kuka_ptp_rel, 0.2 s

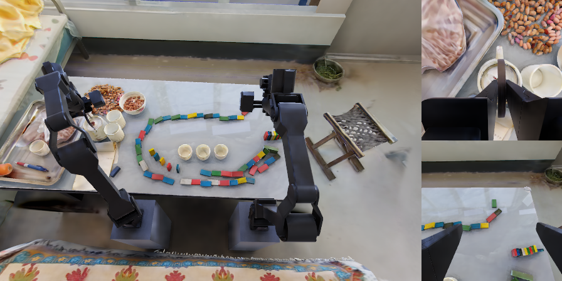R joints 1 69 73 -44 1 1, 349 -227 272, 76 0 -65, 0 -100 0, 86. L joints 32 109 97 -61 1 1, 366 454 138, 27 15 -95, 51 -86 1, 7. Camera -149 -39 845, 50 -1 -87, 2 -100 2

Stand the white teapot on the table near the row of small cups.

R: GRIP(86.0)
L: PTP_REL {A1 0.02, A2 0.20, A3 3.01, A4 -2.74, A5 0.01, A6 0.03}
L: GRIP(0.0)
